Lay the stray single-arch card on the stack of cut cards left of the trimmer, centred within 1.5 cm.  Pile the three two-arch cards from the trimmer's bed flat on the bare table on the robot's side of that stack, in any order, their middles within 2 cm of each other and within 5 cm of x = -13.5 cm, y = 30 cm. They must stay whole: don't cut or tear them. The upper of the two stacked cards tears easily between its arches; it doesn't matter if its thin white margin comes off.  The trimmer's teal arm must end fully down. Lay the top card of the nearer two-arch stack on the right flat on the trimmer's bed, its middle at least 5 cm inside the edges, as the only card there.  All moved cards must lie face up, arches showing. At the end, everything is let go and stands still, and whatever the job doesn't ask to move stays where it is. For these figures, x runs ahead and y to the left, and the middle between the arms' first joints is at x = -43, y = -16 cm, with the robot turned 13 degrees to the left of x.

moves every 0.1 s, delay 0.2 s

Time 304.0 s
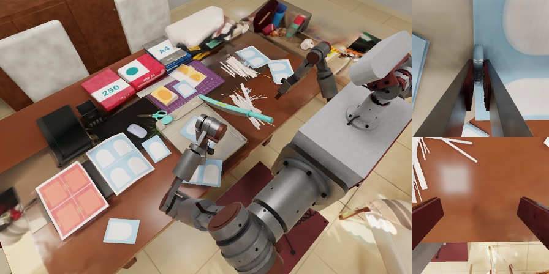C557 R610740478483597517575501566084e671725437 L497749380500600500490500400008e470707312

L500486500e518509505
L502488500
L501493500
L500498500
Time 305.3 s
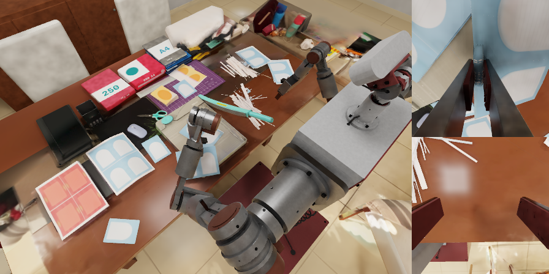C557 R610740478483597517575501566084e671725437 L484735386497599512536512407008e480711315

L450491480506443495492e530511502
L454498467503441493492e531510502
L463506456501442492492e531509502
L473512448499445492492e531509500
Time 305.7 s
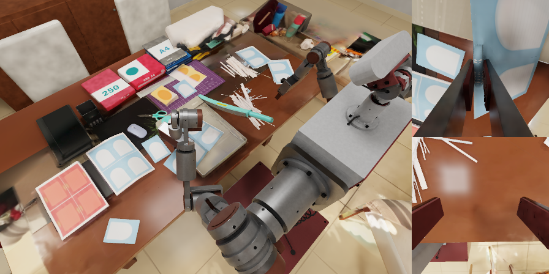C557 R610740478483597517575501566084e671725437 L463730378491598516594514468008e491715316

L483516443497447491492e530507500
L493517445495453491492e527505501
L501516454494463493492e522503501
L504513464495472495492e517503500
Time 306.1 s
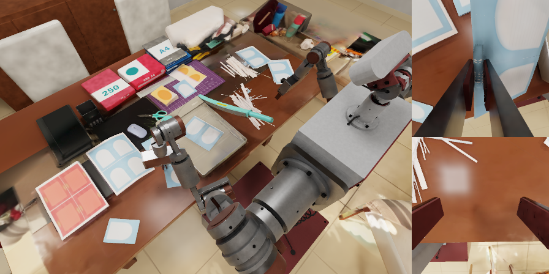C557 R610740478483597517575501566084e671725437 L454736355495600506589502545008e503718316

L504507479497484497492e509501500
L502503492499494499492e504500500
hold
hold
